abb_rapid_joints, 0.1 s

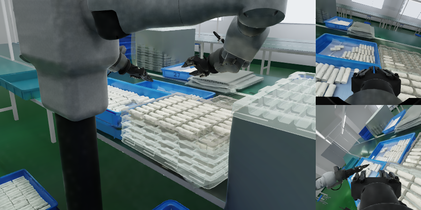R joints 46 19 -103 104 114 -16 -34, 475 -95 316, 28 90 -33, 59 -44 -68, 47. L joints 33 -34 26 -123 -87 9 -55, 517 155 218, 84 -13 -53, 0 -97 24, 8. Camera -456 -790 567, 69 64 -33, 68 -73 0
T_ROB_R: MoveAbsJ [46.4,18.5,-103.4,104.0,113.8,-15.9,-34.2], vmax, fine, tool0;
T_ROB_R: g_MoveTo 47.1;
T_ROB_L: MoveAbsJ [32.5,-33.6,25.7,-123.1,-86.7,9.2,-55.3], vmax, fine, tool0;
T_ROB_L: g_MoveTo 7.6;

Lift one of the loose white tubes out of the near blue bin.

T_ROB_R: g_MoveTo 46.3;
T_ROB_L: MoveAbsJ [32.2,-32.8,25.9,-121.2,-89.4,12.8,-56.2], vmax, fine, tool0;
T_ROB_L: g_MoveTo 32.9;
